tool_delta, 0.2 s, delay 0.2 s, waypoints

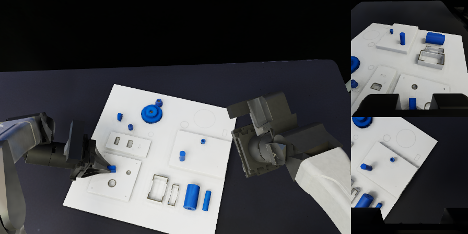R 174 684 259, -14 91 39, 94 0 34, 28. L -176 786 293, 88 47 3, 4 -1 -100, 10. Camera 820, 0 87 49, 100 0 0

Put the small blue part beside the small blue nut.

R501500500500500499501 L516490487500500500517
